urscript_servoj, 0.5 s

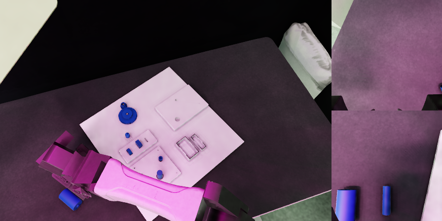R joints 49 135 119 -45 6 12, 357 154 51, 39 30 -87, 59 -81 -1, 52. L joints 27 87 75 -53 3 6, 289 389 137, 40 14 -91, 33 -94 0, 32. Camera 144 8 757, 45 -15 -88, -31 -95 0
servoj([0.8632, 2.3579, 2.0811, -0.7912, 0.1067, 0.2034]) # right
rq_move(76) # right
servoj([0.4649, 1.5230, 1.3020, -0.9208, 0.0519, 0.1103]) # left
rq_move(144) # left

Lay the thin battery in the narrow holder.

servoj([0.8776, 2.3797, 2.0725, -0.7548, 0.1234, 0.2175]) # right
rq_move(75) # right
rq_move(145) # left
